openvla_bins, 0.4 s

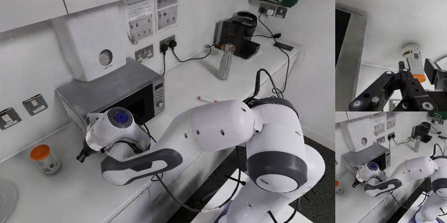R -326 164 807, -58 43 69, -36 63 -69, 30. Camera 856, -1 -72 -70

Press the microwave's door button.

200 88 172 126 145 138 1
